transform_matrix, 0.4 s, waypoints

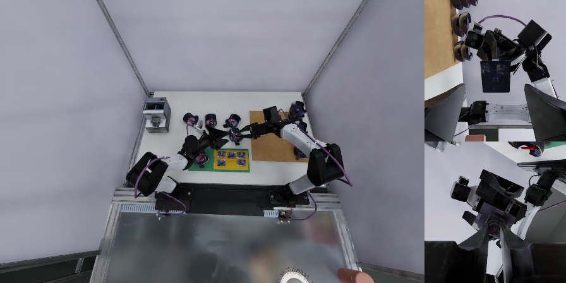R 269 -32 204, 4 85 -52, -87 -23 -44, 15. L 254 32 205, 61 -79 0, 0 0 100, 76. Camera -182 57 966, 47 5 -88, 4 -100 -3
right matrix: 0.493 -0.869 0.040 0.269 -0.468 -0.226 0.854 -0.032 -0.733 -0.440 -0.519 0.204; gripper: 0.015
left matrix: 0.789 0.004 0.614 0.254 0.614 -0.001 -0.789 0.032 -0.002 1.000 -0.003 0.205; gripper: 0.076

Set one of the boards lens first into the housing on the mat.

right matrix: 0.494 -0.869 0.036 0.269 -0.474 -0.234 0.849 -0.032 -0.729 -0.436 -0.527 0.202; gripper: 0.000
